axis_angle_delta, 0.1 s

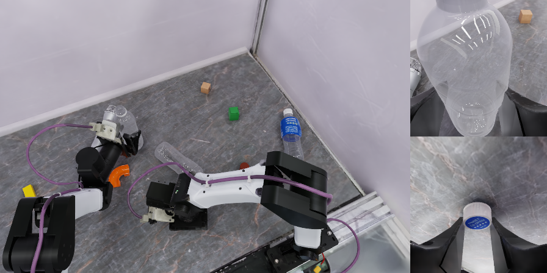R 185 -78 17, 0 3 -100, 92 -40 -1, 29. L 524 18 93, 73 -68 -1, -68 -73 -1, 55. Camera -3 -2 848, 46 -21 -86, -42 -91 0

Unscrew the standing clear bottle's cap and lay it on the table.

right position: -0.5 -0.9 -0.1; rotation: -0.89 0.40 0.21 2.4; gripper: 2.4
left position: 0.2 0.3 -0.7; rotation: 0.11 0.97 -0.21 1.2; gripper: 4.9
